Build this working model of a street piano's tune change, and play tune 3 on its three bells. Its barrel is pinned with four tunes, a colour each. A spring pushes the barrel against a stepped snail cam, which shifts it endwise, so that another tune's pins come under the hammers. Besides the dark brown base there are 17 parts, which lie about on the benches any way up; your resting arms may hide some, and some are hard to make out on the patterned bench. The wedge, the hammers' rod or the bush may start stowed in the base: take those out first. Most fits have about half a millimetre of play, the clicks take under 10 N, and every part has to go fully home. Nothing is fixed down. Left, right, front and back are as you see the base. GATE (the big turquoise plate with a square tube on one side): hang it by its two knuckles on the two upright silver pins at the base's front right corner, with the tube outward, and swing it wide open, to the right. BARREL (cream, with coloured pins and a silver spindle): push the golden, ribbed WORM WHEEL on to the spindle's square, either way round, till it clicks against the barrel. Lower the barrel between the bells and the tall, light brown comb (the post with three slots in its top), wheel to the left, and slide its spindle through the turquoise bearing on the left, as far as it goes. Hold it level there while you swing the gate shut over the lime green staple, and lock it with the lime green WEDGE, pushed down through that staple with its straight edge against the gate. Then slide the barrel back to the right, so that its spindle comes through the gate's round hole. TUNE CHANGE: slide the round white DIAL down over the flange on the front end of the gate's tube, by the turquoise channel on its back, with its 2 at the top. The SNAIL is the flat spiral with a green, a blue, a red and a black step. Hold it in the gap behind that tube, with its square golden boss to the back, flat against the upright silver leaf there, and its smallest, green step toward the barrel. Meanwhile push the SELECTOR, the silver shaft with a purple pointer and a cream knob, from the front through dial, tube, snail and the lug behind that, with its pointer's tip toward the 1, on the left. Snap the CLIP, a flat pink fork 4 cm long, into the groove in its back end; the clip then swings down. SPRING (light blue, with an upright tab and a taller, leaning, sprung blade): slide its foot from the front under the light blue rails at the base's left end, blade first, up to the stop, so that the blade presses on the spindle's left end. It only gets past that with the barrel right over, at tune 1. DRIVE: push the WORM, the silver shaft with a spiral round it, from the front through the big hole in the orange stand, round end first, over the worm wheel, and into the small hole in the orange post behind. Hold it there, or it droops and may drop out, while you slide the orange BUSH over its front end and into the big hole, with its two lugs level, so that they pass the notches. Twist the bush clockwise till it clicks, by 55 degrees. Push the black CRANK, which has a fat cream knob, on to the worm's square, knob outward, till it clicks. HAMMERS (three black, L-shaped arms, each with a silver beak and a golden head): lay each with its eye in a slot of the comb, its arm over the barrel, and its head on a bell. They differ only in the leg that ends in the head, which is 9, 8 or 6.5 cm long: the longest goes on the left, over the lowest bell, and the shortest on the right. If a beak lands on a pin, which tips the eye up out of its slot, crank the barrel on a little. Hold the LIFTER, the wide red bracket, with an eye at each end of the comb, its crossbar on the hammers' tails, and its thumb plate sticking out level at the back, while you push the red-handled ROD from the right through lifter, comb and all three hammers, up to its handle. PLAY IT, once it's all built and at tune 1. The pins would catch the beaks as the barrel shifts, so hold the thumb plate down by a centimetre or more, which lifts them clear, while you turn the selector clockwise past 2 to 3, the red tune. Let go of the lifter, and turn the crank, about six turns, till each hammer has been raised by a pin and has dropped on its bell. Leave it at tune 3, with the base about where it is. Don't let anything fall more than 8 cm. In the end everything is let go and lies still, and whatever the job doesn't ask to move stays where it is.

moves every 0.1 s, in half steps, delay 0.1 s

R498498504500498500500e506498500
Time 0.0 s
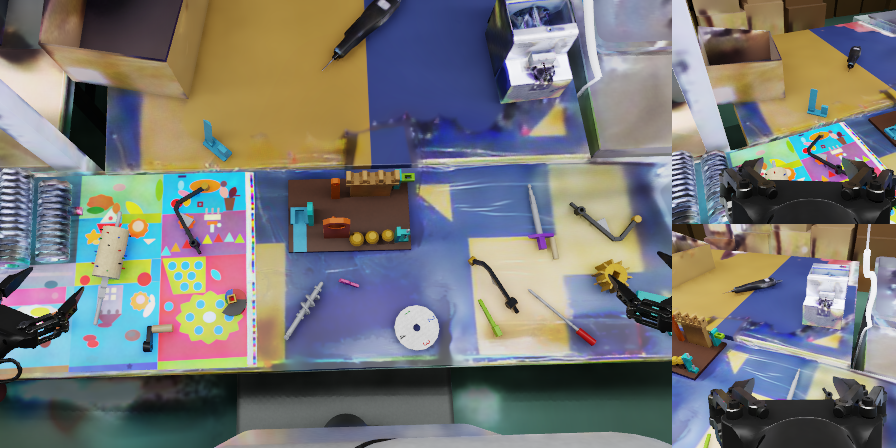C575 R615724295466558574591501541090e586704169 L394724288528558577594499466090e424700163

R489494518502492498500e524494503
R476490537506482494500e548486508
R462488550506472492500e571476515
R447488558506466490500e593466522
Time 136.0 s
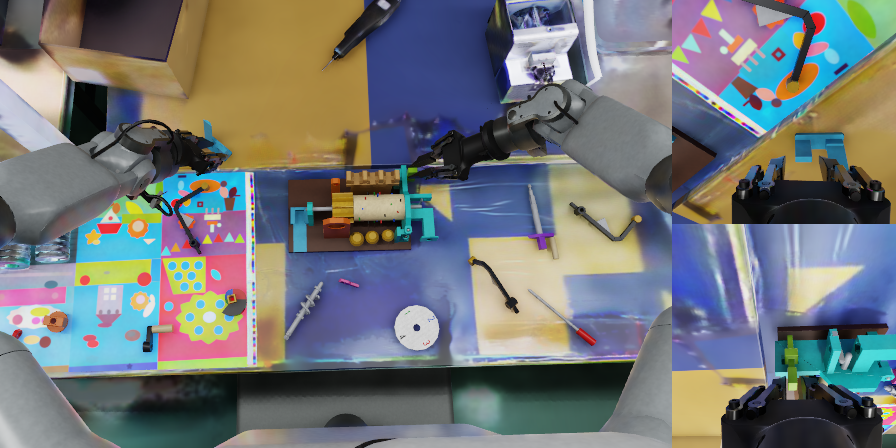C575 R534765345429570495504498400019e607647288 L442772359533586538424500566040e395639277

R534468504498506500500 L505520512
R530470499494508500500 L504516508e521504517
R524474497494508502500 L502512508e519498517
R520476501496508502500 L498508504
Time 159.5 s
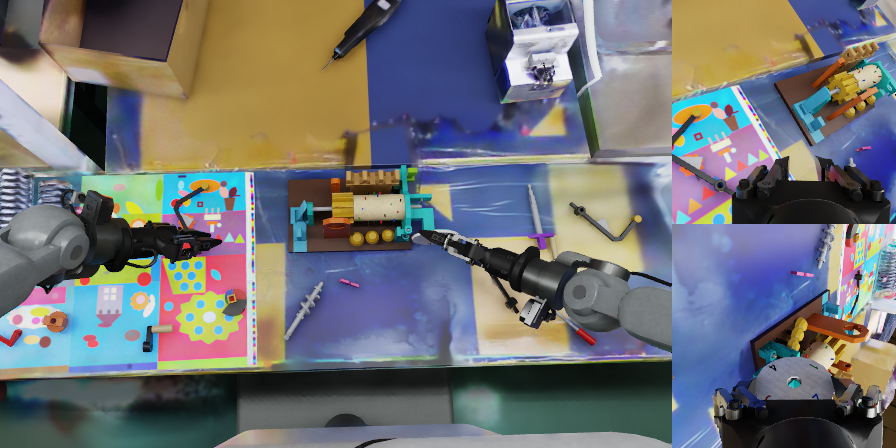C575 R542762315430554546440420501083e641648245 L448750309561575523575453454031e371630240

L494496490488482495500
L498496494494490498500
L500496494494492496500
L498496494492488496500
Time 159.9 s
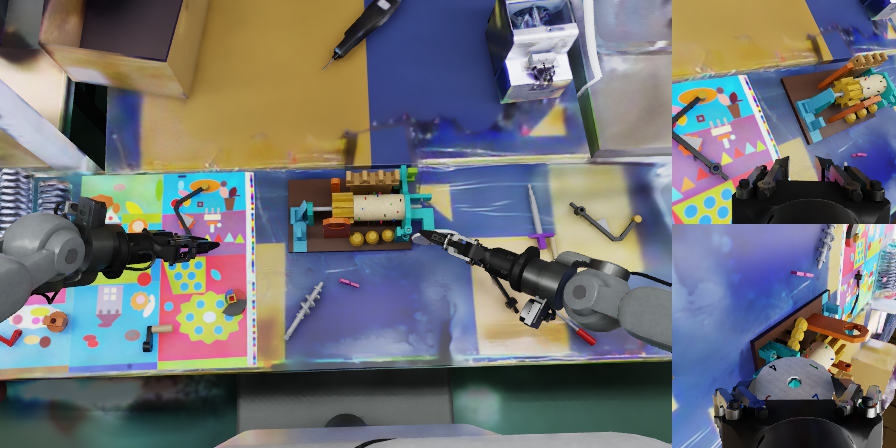C575 R542762315430554546440420501083e641648245 L447750307561575524578448466031e370631237

L496496492490486496500
L498496490490488496500
L498496494492490498500
L500496498
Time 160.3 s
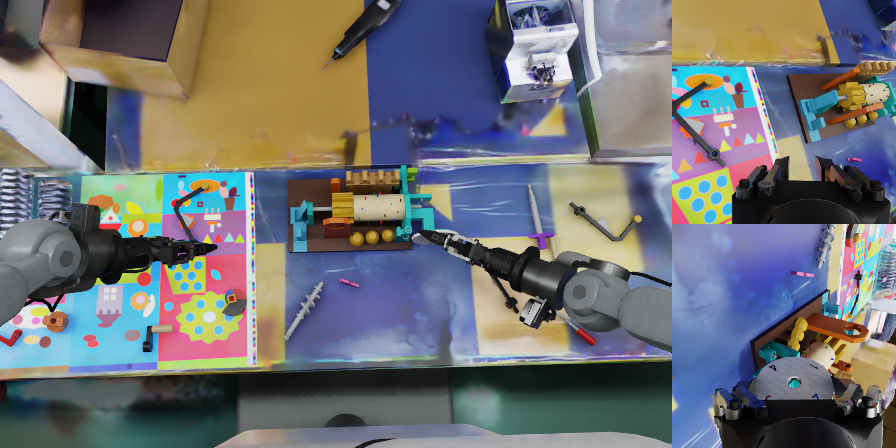C575 R542762315430554546440420501083e641648245 L446749305561575525579444477031e369631234

Le502494506
Le502494506
hold
hold
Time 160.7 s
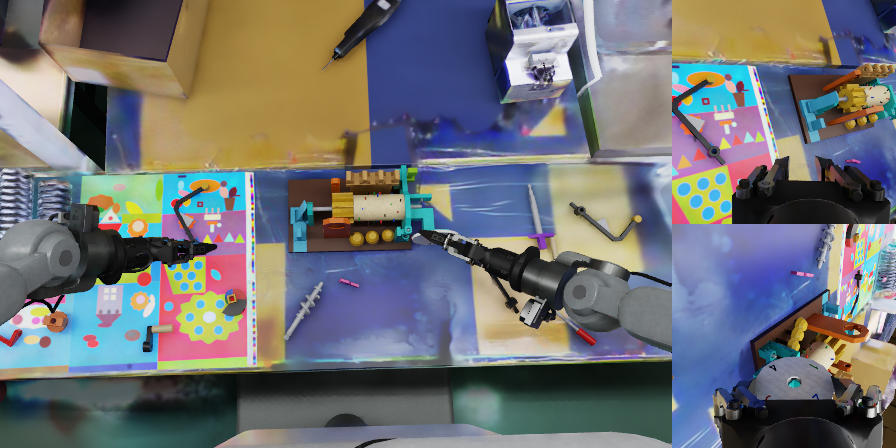C575 R542762315430554546440420501083e641648245 L446749305561575525579443478031e369630234

hold
hold
R500504502
R498508504498500500490
R500512506
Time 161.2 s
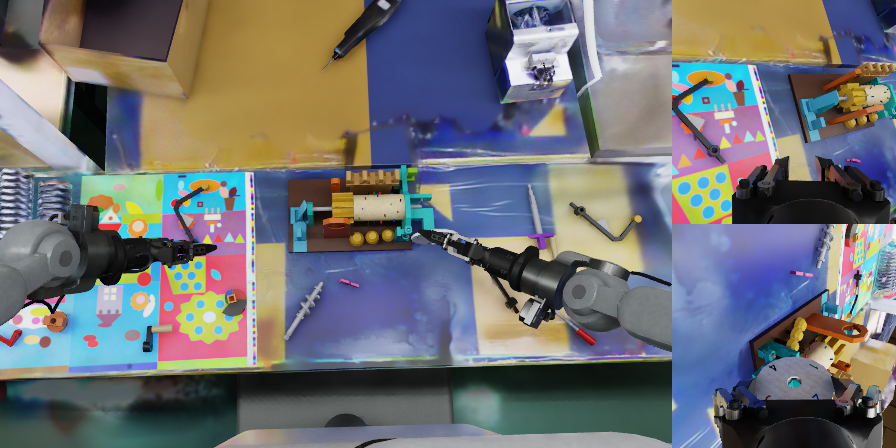C575 R542762315429554546440420502083e641649246 L446749305561575525579443479031e369630234

R502512504496498500490
R502512502
R502512504
R496508502
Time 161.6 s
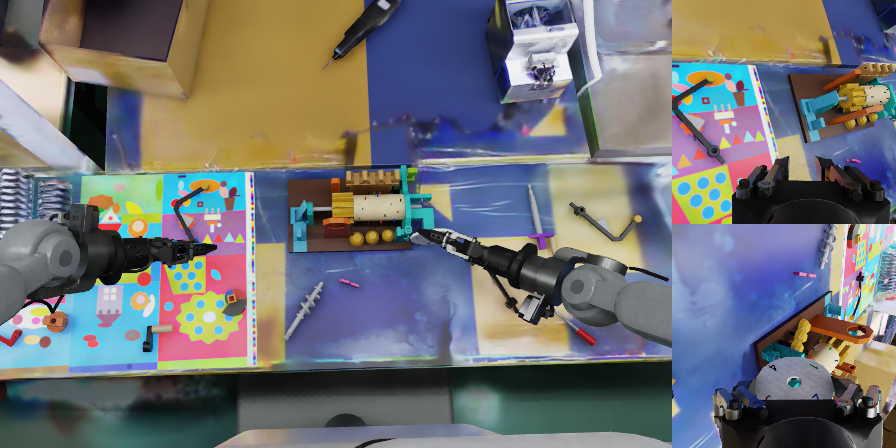C575 R541764315429555544440420503083e640649247 L446749305561575525579443479031e369630234

R494506500
R496508500
R498508500
R498510500
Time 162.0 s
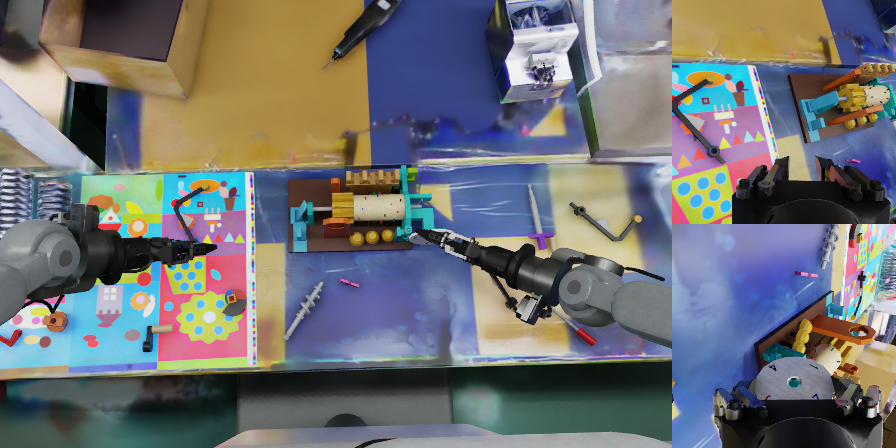C575 R541765315429555544440420503083e640650248 L446749305561575525579443479031e369630234

R498512500
R498508502
R498508502500500494490
R500508502501500488490
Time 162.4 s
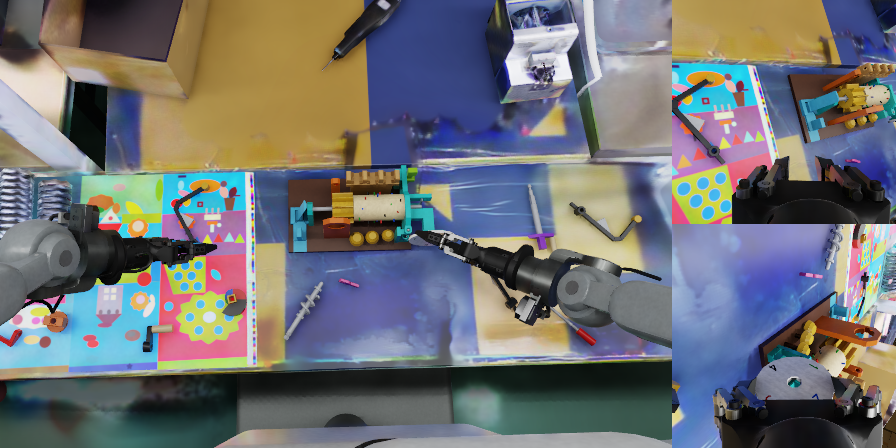C575 R541767315430556544439421503083e639651249 L446749305561575525579443479031e369630234

R500506502500500490490
hold
hold
hold
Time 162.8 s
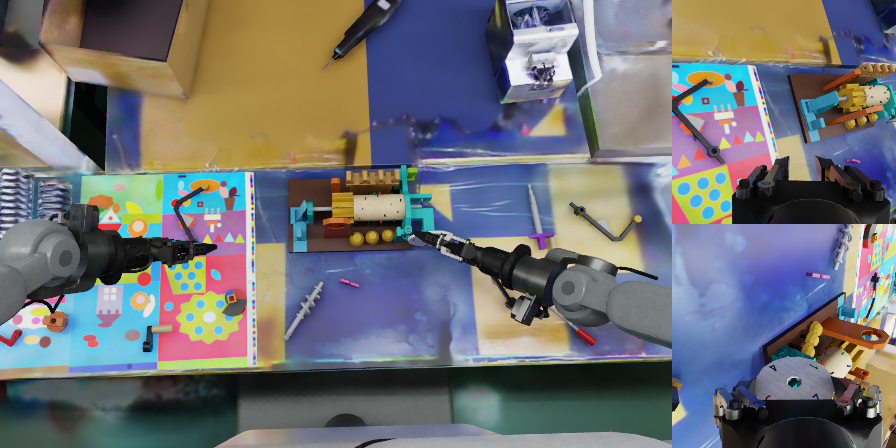C575 R541768315432559544436424503083e639651249 L446749305561575525579443479031e369630234

hold
R500506500502500496490
R500512500502500492490
R500514500502500492490
R500514500502500492490
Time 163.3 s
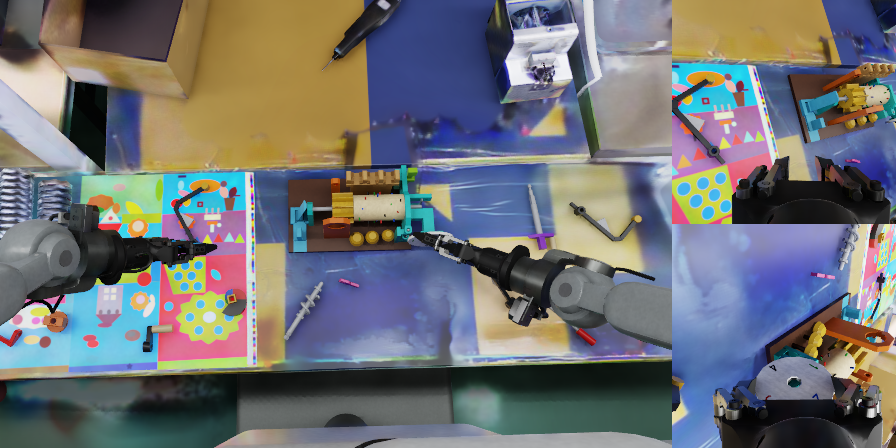C575 R541769315434560545433426502083e639651250 L446749305561575525579443479031e369630234

R502512500502500494490
R502510498502500494490
R502510498500500494490
R502510498500500494490
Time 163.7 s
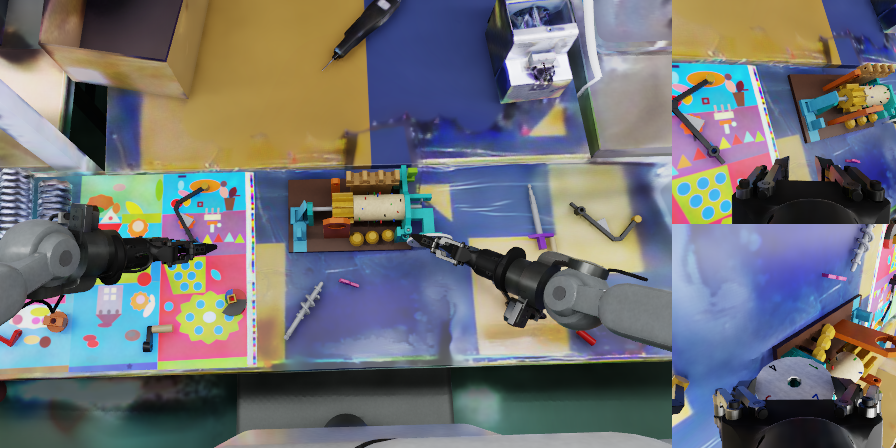C575 R541771315437563546430429501083e638651251 L446749305561575525579443479031e369630234

R502506498
R502504498
R502504498
R502504498
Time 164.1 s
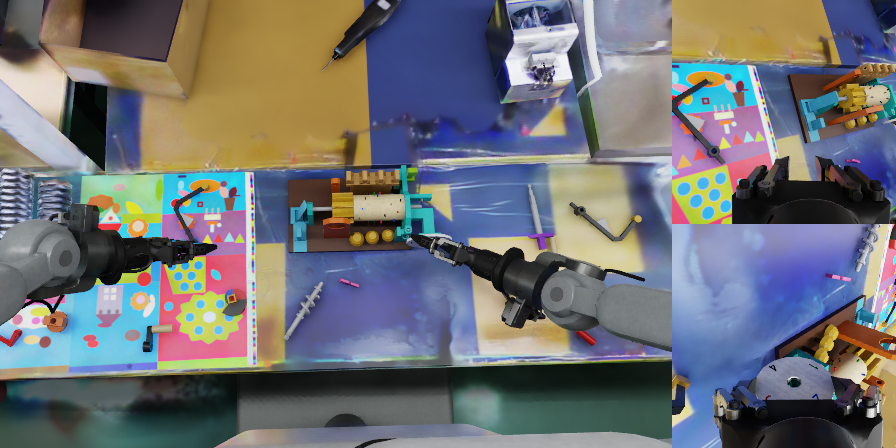C575 R541772315438564546428430500083e638652251 L446749305561575525579443479031e369630234

R502504498
R502504498
R502504498
R502504498
R502504498
R502504498
R502504498
R502504498
R502504498
R500502500
R500500500
R500500500500500500514
R500500500500500500506
R500500500500500500505
hold
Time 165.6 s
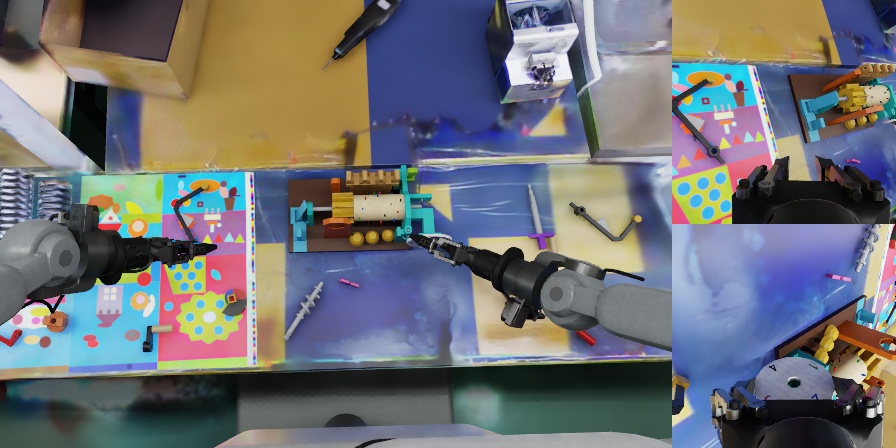C575 R541772315438564546428430500087e638651251 L446749305561575525579443479031e369630234

hold
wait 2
R510490492
R521478485
R535452480500502500484
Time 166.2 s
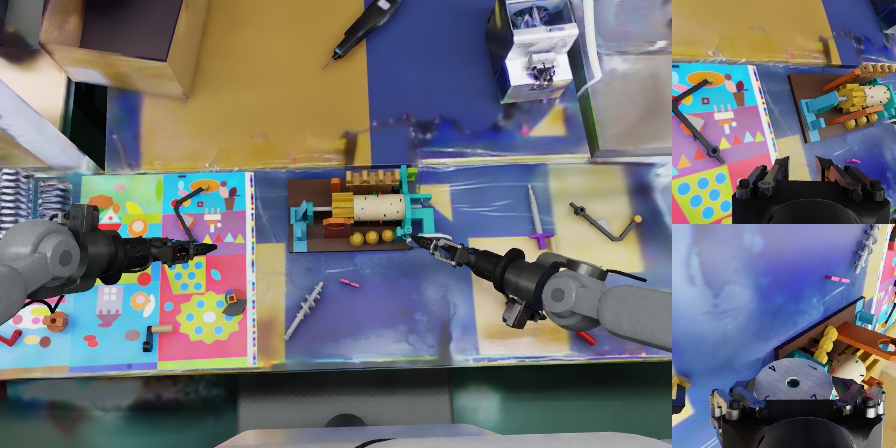C575 R542771314438564546428430500088e639650249 L446749305561575525579443479031e369630234

R541432476500502500484
R507420482492506502489
R472420489484512503500
R438434493480514509500
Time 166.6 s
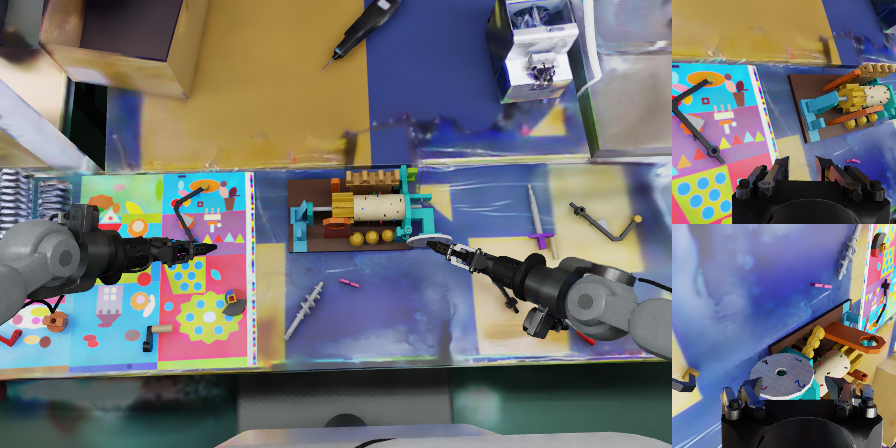C575 R545759309439567544428431506073e644643239 L446749305561575525579443479031e369630234

R430460489476514509500
R448482490482508505500
R442484489482508505500
R435490485474514505500
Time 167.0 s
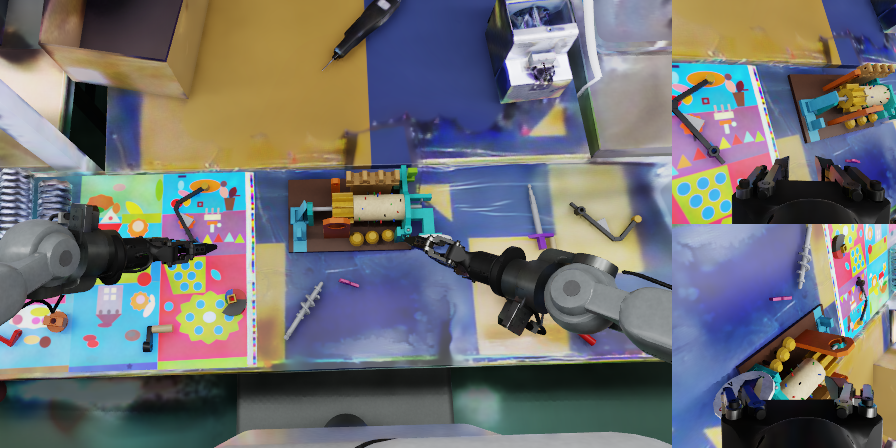C575 R534753307441571539433430525073e643643241 L446749305561575525579443479031e369630234

R441486487484506505500
R441490487484506507500
R437496485474512507500
R443494485482506505500e478506551
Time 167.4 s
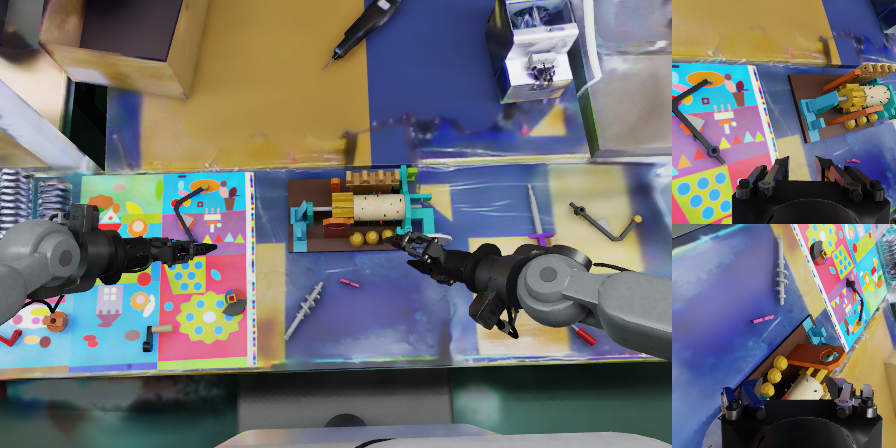C575 R524752304441574532439433542073e640645249 L446749305561575525579443479031e369630234

R443494485484506505500e474506553
R435498481474512505500
R445496483482506505500
R443494487484506505500
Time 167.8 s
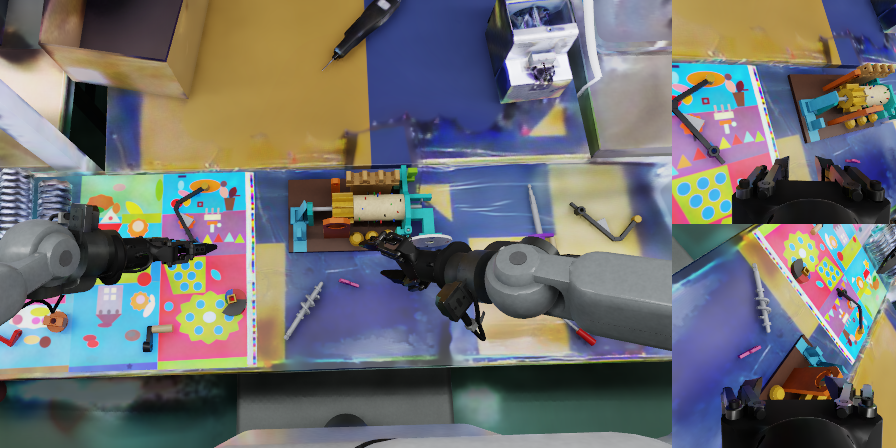C575 R513751301441577525445439557073e635647259 L446749305561575525579443479031e369630234

R439502483474514505500
R445498485482506505500
R445498485482506505500
R437502483474514505500
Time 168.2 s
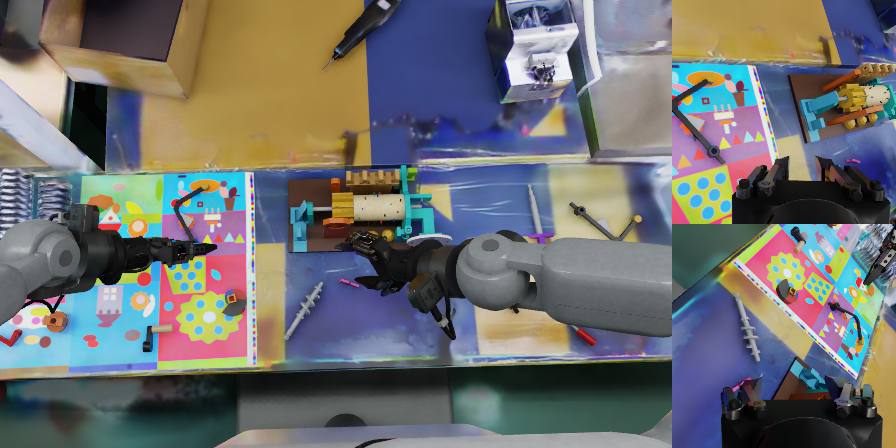C575 R502751299440578518451447569073e629651267 L446749305561575525579443479031e369630234

R447498486482508505500
R445498483482506505500
R439502483474512505500
R447498486482508505500
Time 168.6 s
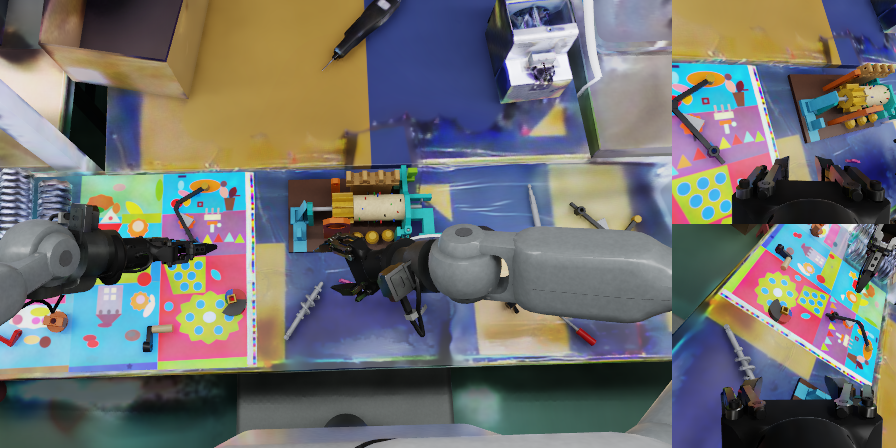C575 R492751296439578510459458581073e623656273 L446749305561575525579443479031e369630234

R447500486482508505500
R437504483474514505500e454522534
R449500488482510505500e463514528
R447502486482508505500
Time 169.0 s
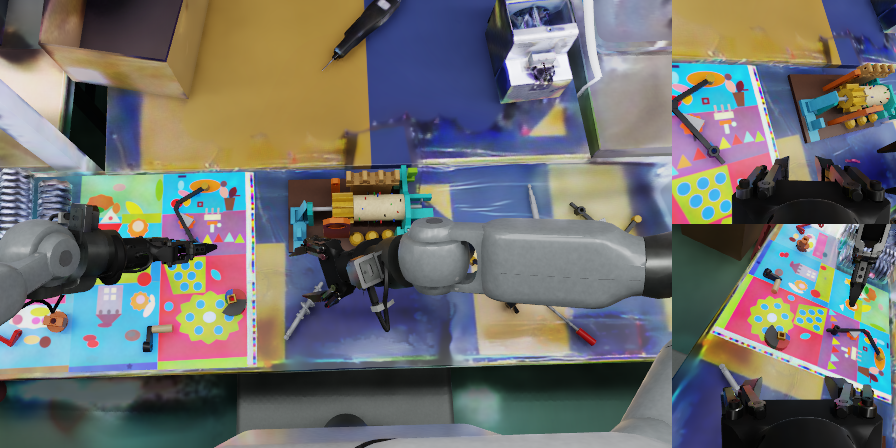C575 R481751293436577503468470590073e615661278 L446749305561575525579443479031e369630234

R439508485474512505500
R449504488482508505500
R449508486482508505500
R439516483474514505500e451528520
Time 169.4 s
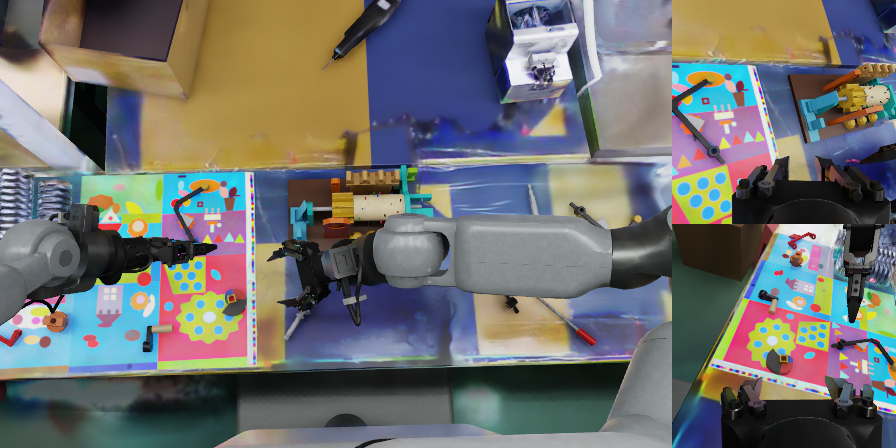C575 R471752290434575496475483595073e608666282 L446749305561575525579443479031e369630234

R447514486480510505500e457516520
R463534486488504503500
R468556491488506501500
R469562487486508501500
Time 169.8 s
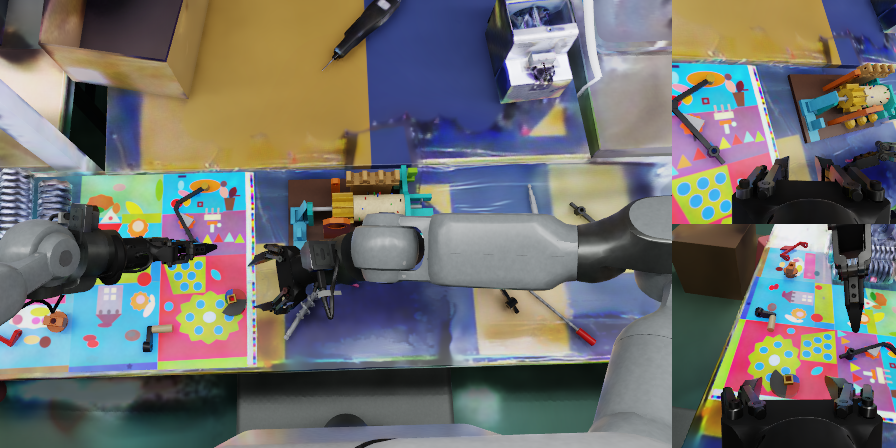C575 R461757289431572492482495598073e601670285 L446749305561575525579443479031e369630234

R481536487490504502500
R492532492e484506505
R498536498e484504505
R502538500
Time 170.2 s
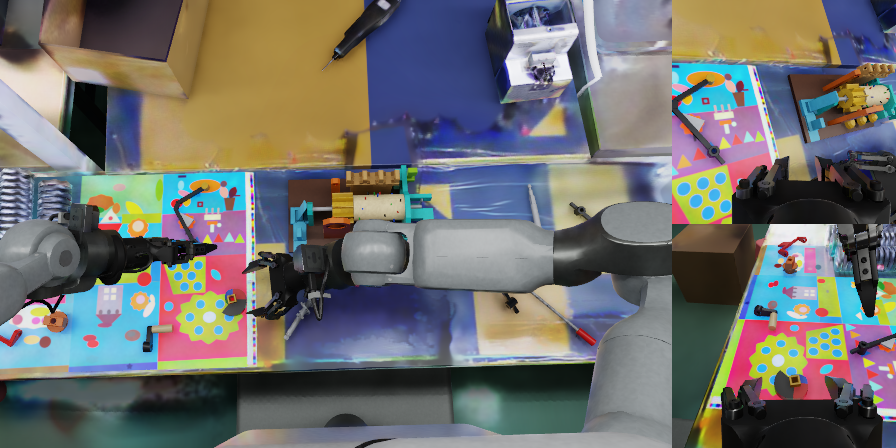C575 R458765287430571489485500599073e596675285 L446749305561575525579443479031e369630234

R500530500
R500526496
R500522494
R500518496
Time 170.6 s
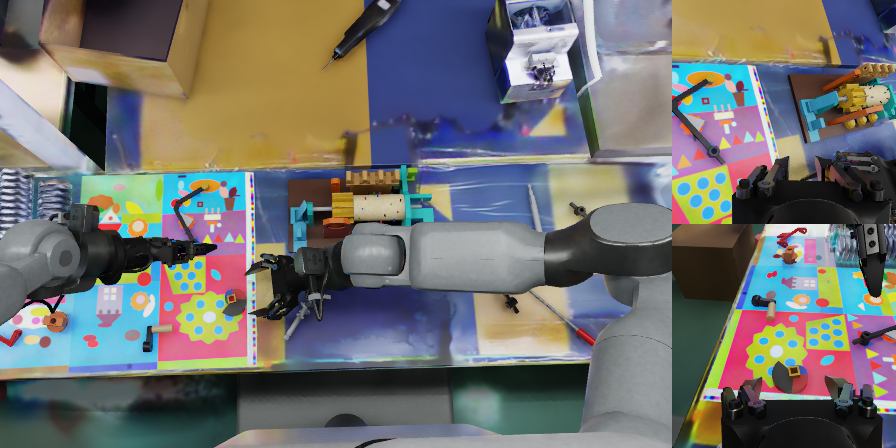C575 R458771287430571489485500599073e594677285 L446749305561575525579443479031e369630234

R500514498
R500514498
R500514496
R500514494
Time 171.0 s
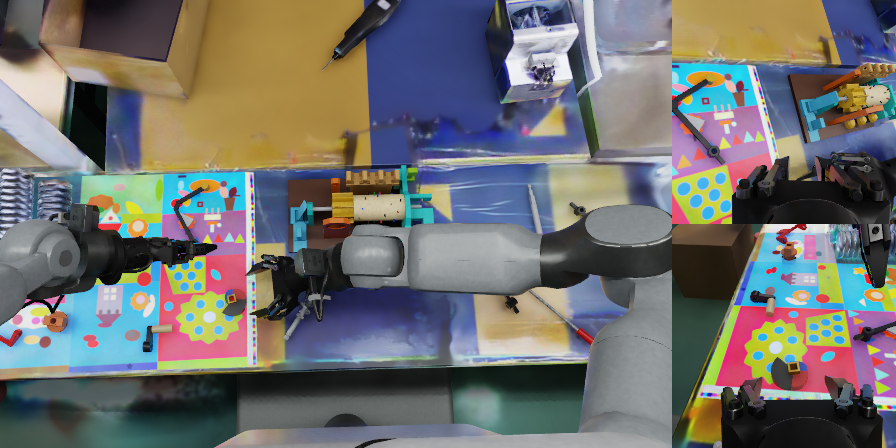C575 R458773288430571490485500599073e593678284 L446749305561575525579443479031e369630234

R500510496
R500506496
R500504496
R500502496
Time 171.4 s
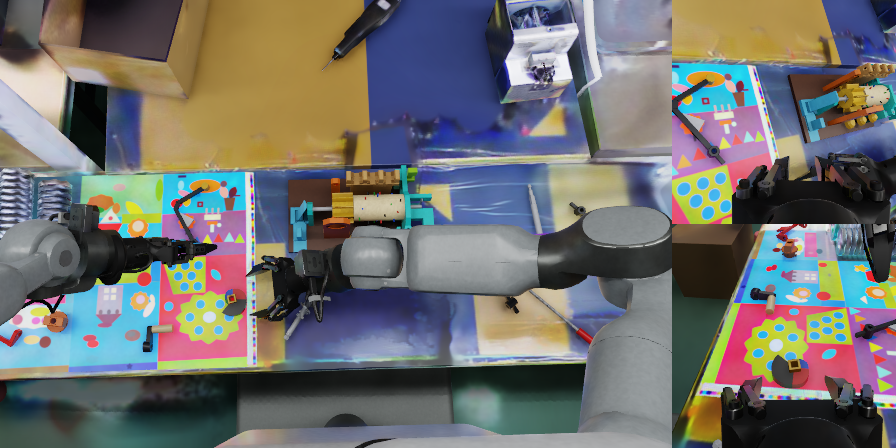C575 R458775287430571489485500599073e592679284 L446749305561575525579443479031e369630234

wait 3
R484516497
R472530495
R470530491
R474524493
R478518497
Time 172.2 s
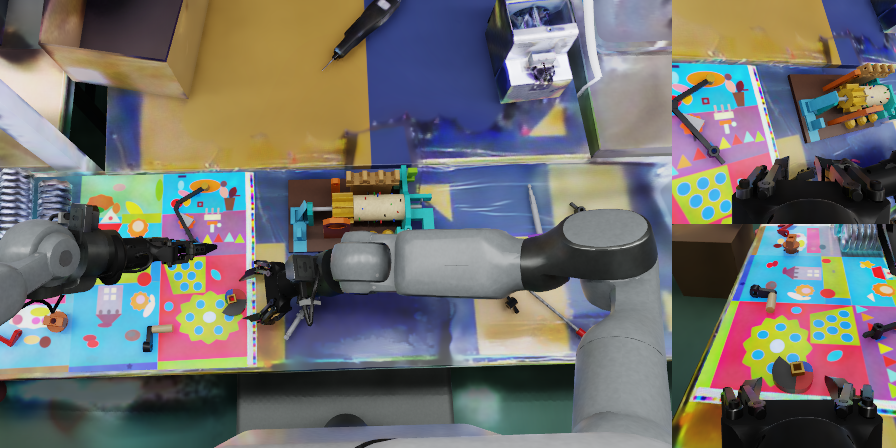C575 R454780286430571489485500599073e588682284 L446749305561575525579443479031e369630234

R484516497
R488512497
R492510498
R492508500
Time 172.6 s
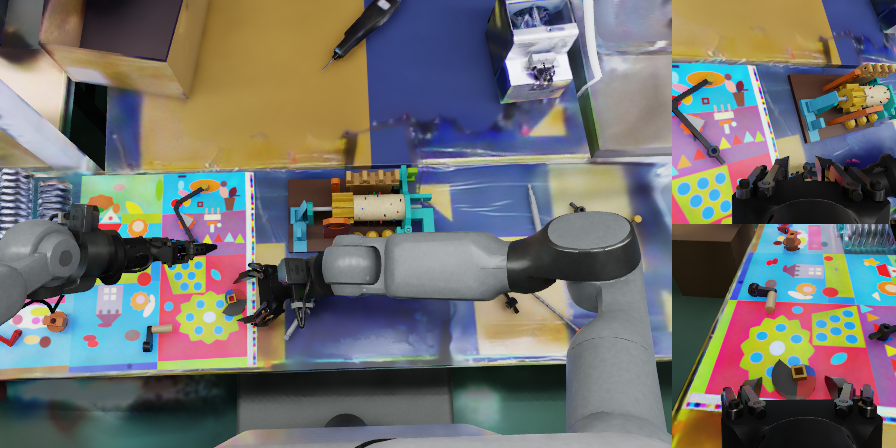C575 R451782286430571489485500599073e584684284 L446749305561575525579443479031e369630234

R492508500
R492506500
R492506500
R492506500
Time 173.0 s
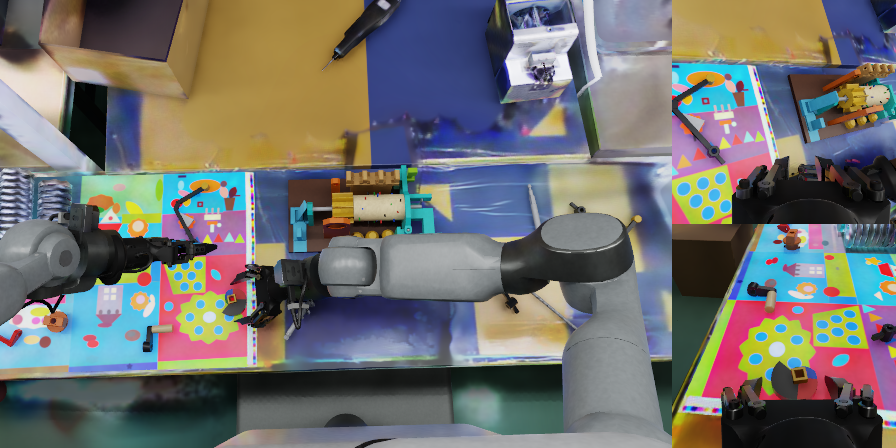C575 R449784285430571489485500599073e583685284 L446749305561575525579443479031e369630234

R496504500500500498460
R498502500500500498460
R500500502500502500460
R500500504500502500460
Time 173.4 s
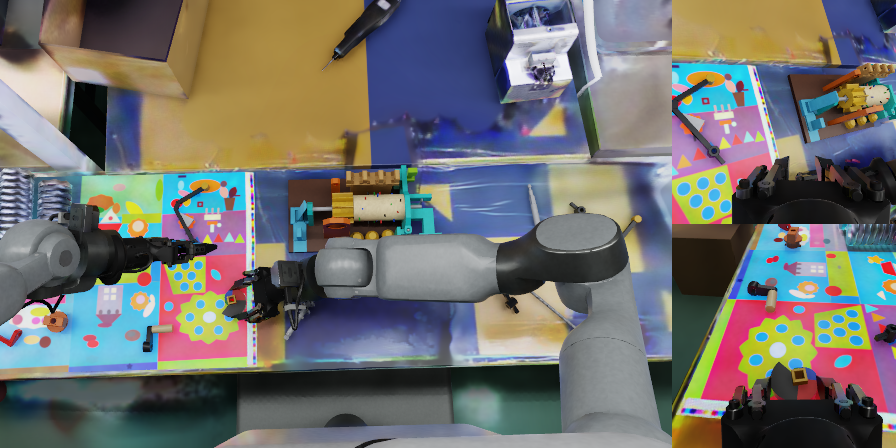C575 R448785285431571489485500599051e582685284 L446749305561575525579443479031e369630234

R502500502500500500460
R502500500500500500460
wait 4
L502500500502502500500e500500502
L506498500506506502500e500500502
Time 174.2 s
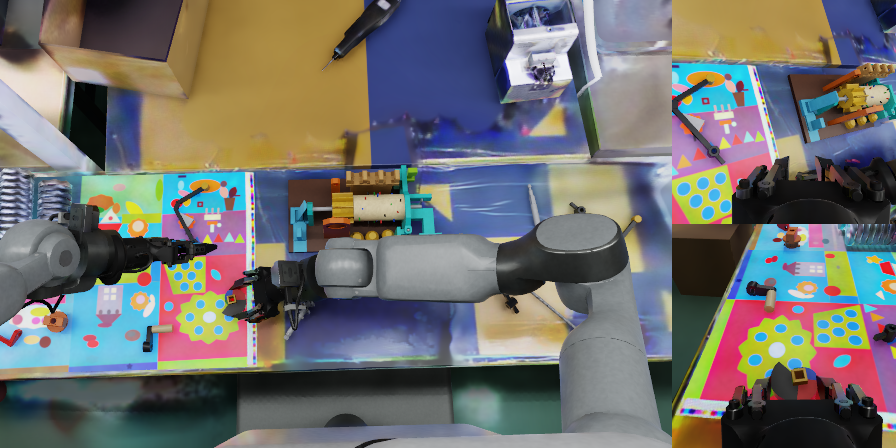C575 R448785285431571489485500599051e582685284 L446749305561575525579443478031e369630234

L512494503510512504500e500498502
L518488507516518507500e502496504
L526480511522524509500e502496506
L533474514526530511500e502494506
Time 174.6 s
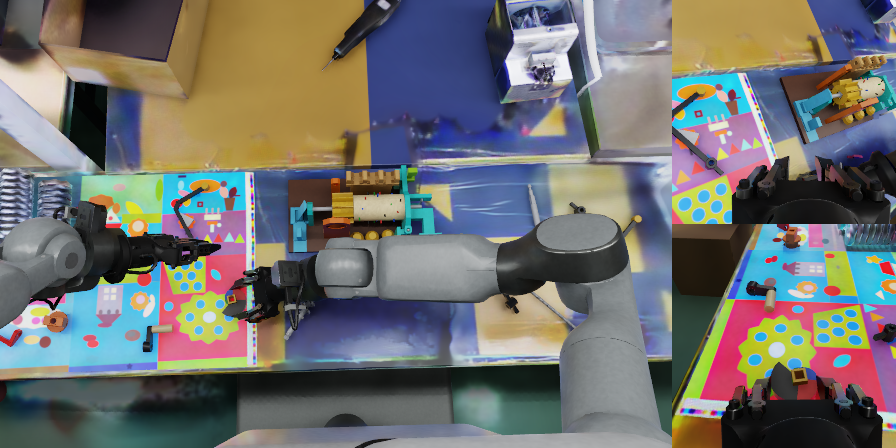C575 R448785285431571489485500599051e582685284 L448748306560576525579449465031e369630235

L539468516530534511500e504494508
L543464518536536512500e504492508
L549458518538540512500e504490508
L555452517541542512500e504490510
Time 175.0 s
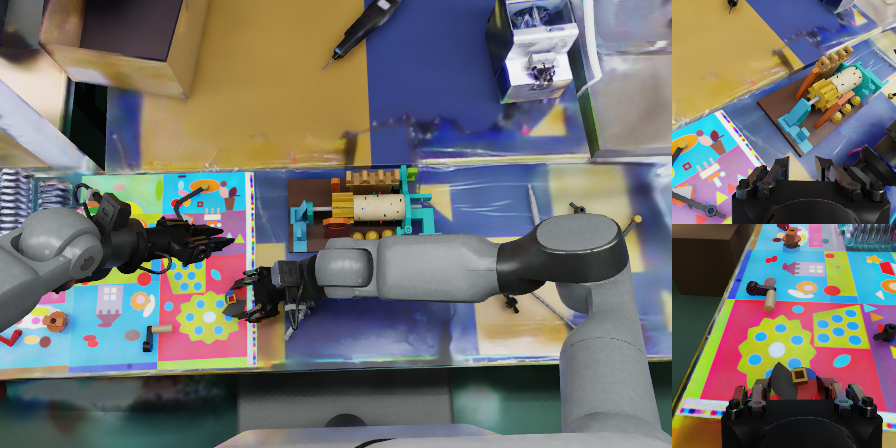C575 R448785285431571489485500599051e582685284 L456742308559576527570468436031e370628236

L561444519545544512500e504490510
L566442511545546512500e504490510
L572434509548548510500e504490510
L574432505550550510500e504488510
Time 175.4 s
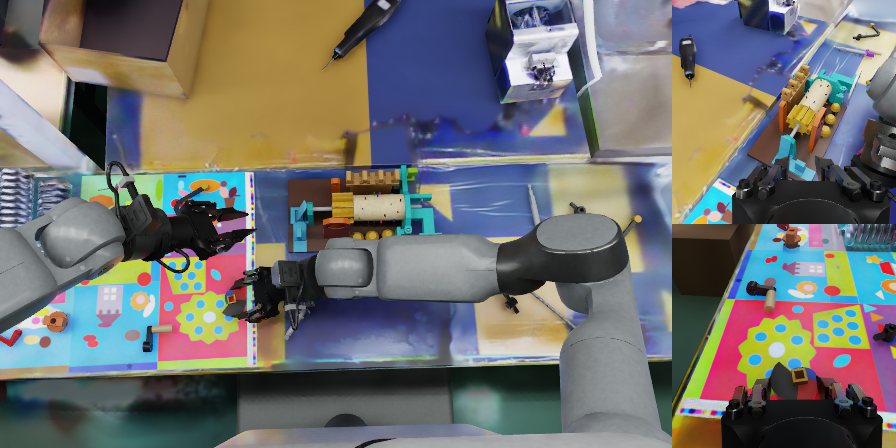C575 R448785285431571489485500599051e582685284 L468732311562572532545500411031e370626238

L576430499550550510500e506488510
L576428491550550508500e504488508
L575428483550550508500e504488508
L571432477546548508500e504488508
